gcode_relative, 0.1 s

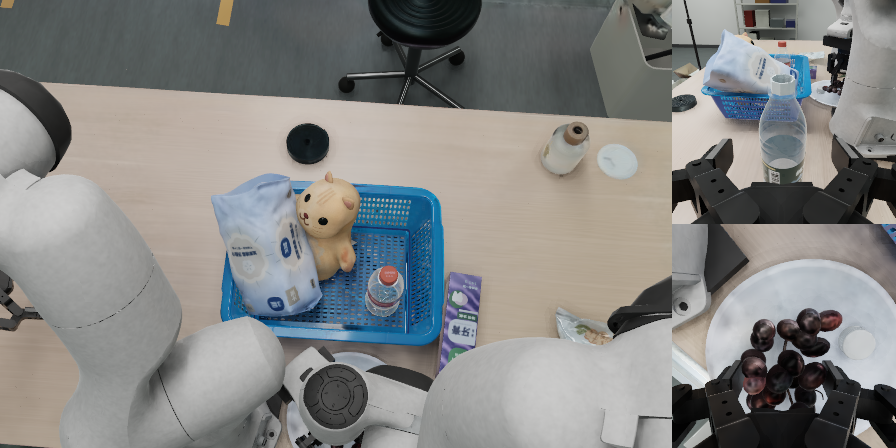R 26 71 50, 0 0 -100, 78 -63 0, 65. L 139 519 184, 19 -92 -34, -98 -20 0, 85. Camera -51 58 1055, 38 6 -92, 17 -99 0

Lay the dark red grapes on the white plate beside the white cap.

T1 G91 G1 X0.1 Y0.5 Z-2.7 A0.0 B0.0 C0.0 S24.8
T2 G91 G1 X0.0 Y0.0 Z0.0 A0.0 B0.0 C0.0 S85.0
